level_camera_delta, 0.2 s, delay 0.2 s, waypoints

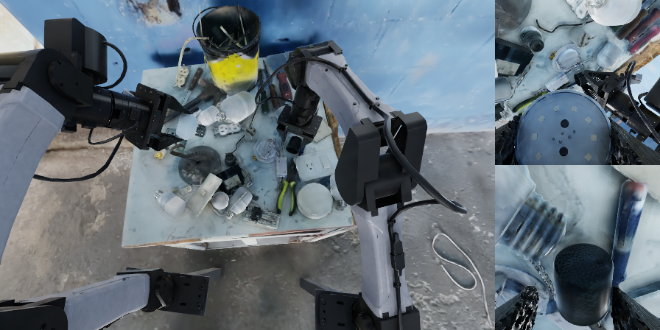R 100 576 304, -10 97 -22, 90 -1 -43, 51. L -152 386 247, 53 80 28, 37 -52 77, 53. Camera 613, -5 92 38, 100 5 0

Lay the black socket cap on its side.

R500496502501500500499 L500501500500499500490
